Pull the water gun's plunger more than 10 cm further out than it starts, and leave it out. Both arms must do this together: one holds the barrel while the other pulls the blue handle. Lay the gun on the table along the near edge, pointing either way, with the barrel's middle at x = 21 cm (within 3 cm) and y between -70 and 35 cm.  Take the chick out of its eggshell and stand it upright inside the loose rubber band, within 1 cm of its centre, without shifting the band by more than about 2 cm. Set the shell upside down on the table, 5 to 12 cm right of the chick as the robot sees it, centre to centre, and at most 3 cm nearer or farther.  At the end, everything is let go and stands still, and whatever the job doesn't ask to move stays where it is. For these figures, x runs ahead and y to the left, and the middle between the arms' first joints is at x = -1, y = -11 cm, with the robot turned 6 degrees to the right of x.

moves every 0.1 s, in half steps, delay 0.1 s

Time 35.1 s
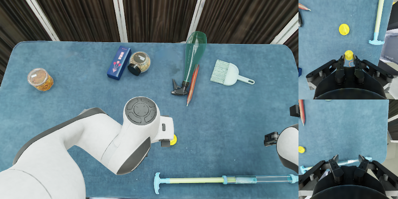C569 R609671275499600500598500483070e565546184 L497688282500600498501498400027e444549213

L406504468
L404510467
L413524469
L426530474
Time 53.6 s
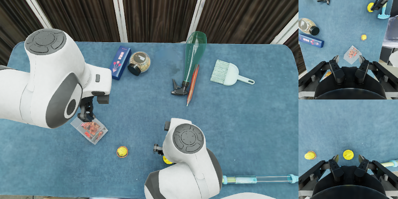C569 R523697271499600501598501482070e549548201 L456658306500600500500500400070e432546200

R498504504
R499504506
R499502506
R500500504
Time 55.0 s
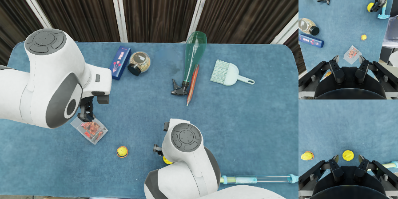C569 R523700271500600499599500483070e548549204 L456658306500600500500500400070e432546200

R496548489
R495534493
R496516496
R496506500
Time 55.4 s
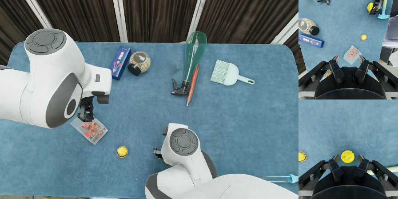C569 R523708269500600498599499484070e546552212 L456658306500600500500500400070e432546200

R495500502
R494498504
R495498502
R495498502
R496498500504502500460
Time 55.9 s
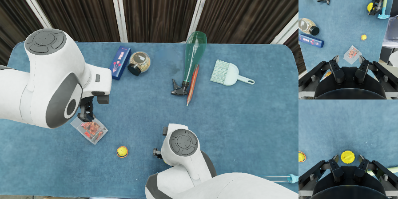C569 R523708269500600498599500484070e546552212 L456658306500600500500500400070e432546200

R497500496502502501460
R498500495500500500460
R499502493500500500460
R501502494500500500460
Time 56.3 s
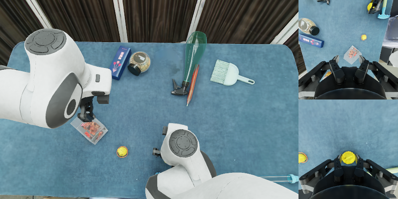C569 R522708270500600500599500483045e546552212 L456658306500600500500500400070e432546200

R501502494500500500460
R501502494500500500460
R501502494
R501502494
R501502494
R501502494
R501492494
R501484494
R501460494
R501436494
R501414494
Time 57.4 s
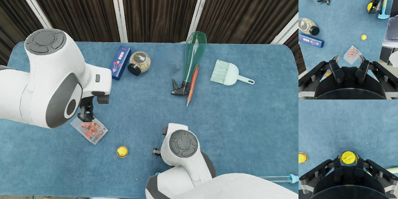C569 R522707270500600500599500483045e546551211 L456658306500600500500500400070e432546200

R501398494
R500404491
R501420489
R501446485
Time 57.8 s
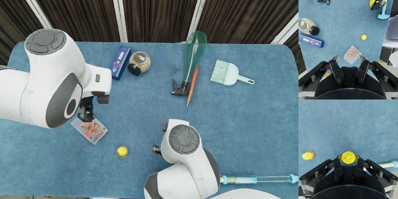C569 R522697271501600501599499483045e549548202 L456658306500600500500500400070e432546200

R500468482
R501482480
R500488482
R499486484
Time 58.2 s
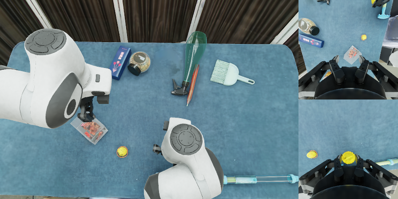C569 R523694271501600502599499483045e551547197 L456658306500600500500500400070e432546200

R498486486
R497484487
R500486491
R501490494
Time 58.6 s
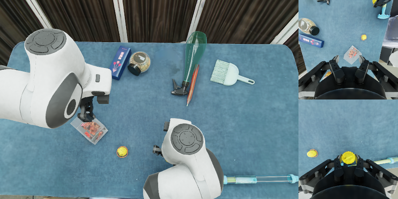C569 R522693270500600500598500482045e551547196 L456658306500600500500500400070e432546200

R502494496
hold
hold
R499504502
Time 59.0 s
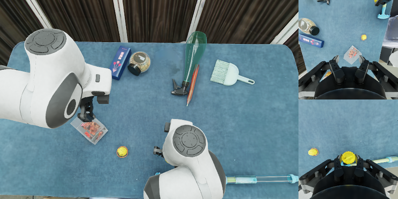C569 R523691269500600500599500483045e552546193 L456658306500600500500500400070e432546200

R498504504
R498504504
R498504504
R498504504
R498504504
R498504504
R498504504
R498504504
R498504504
R498504504
R498504504
R498504504
R498504504
R498502504
R498500504
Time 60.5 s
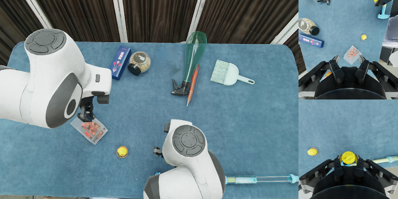C569 R522692269500600500599500483045e551547193 L456658306500600500500500400070e432546200

hold
hold
hold
hold
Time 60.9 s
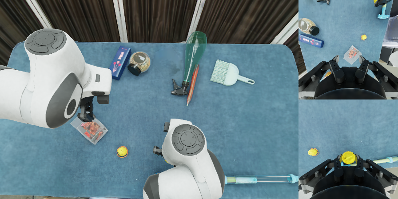C569 R522692269500600500599500483045e551547194 L456658306500600500500500400070e432546200

hold
R500492504 L504500500
R500484509 L511500501
R499466520501500507490 L522500500500500491500
R500450527501500516490 L536500500501500485500
R500436531501496530490 L547500499500500469500
R503424530502494539490 L554498496499500457500
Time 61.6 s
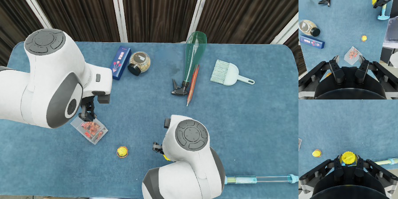C569 R521689273495600501598505482045e552547194 L458658306503600500500500400070e432546200

R502418528505494547490 L550496494499500448500
R500414522505494552490 L546492494499498445500
R495414520506492555490 L543488495499498444500
R490416520506492555490 L546484494499498444500
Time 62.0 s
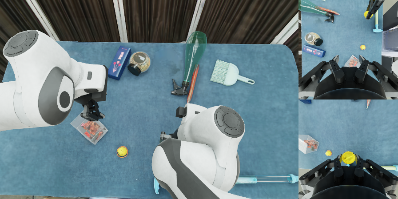C569 R522681279472596502595528484045e556546191 L465658306527596500499500400070e431546200

R487416521506492555490 L548480493499498444500
R486416522505492556490 L552480490498500443500
R485420526507492557490 L554478491499500441500
R485422530507492557490 L554478491499502441500
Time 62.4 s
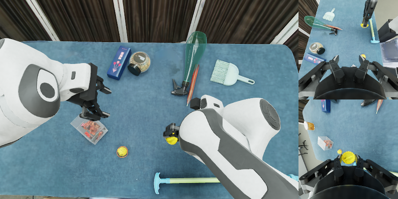C569 R521671284447585503584553487045e561546189 L470656306553585501500501400070e429546201

R485430537507492557490 L553478493499502441500
R486440545506490555490 L553476493499502441500
R487452552506490555490 L553476498499502441500
R488464559505490552490 L554474500499502441500
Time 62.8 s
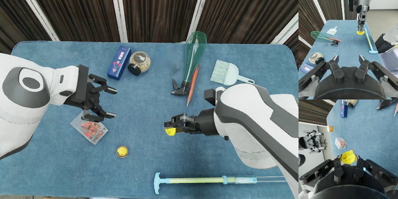C569 R519660289424565505565576491045e563547192 L475653305574567501500501400070e429546205

R489470562505490552490 L553476502499500441500
R491472563503490551490 L554476505499500441500
R492472561502490553490 L552480508499500441500
R493470559504490554490 L551482510499502439500
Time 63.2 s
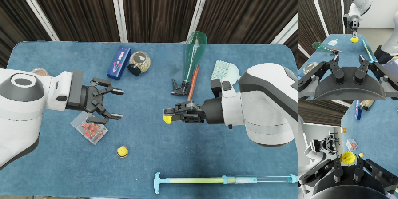C569 R517654298409542505542591495045e559549205 L482651304590544500501500400070e430548212

R483474547504490554490 L550484512501502440500
R474480534504490554490 L546484516501500440500
R477488520502492539490 L533488519502500456500
R472492506503492530490 L526488520501500467500
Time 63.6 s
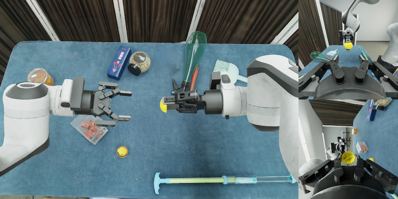C569 R514651305402517503517598498045e554555221 L488651303598518500500499400070e433550222

R473488500502494523490 L522482518502500474500
R472480497503494521490 L522474518503498477500
R476476495503496520490 L521472515504498479500
R480478495503496517490 L521474513503498481500
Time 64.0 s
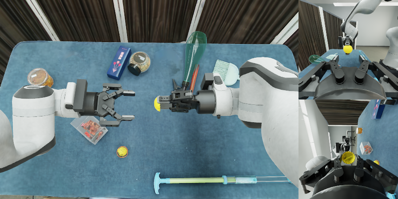C569 R510652306400508501508600499045e551559228 L491652304600508500500499400070e435553229

R488480494502496514490 L519476512502500483500
R489482495501496512490 L517478511503500486500
R489482495502496510490 L518480514502500487500
R487482495502498510490 L518480514502500487500
